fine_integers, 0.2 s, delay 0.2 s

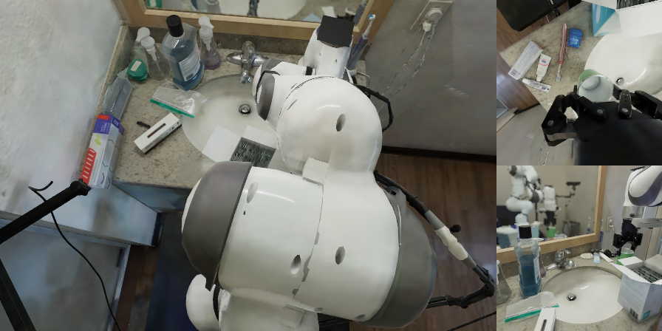R 468 -107 130, 0 0 -100, 39 92 0, 77. Camera 43 26 909, 33 1 -94, 8 -100 1
46793,-10681,13021,6256,30757,64,7750

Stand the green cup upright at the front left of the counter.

49044,-4760,13199,6616,30798,-48,6408
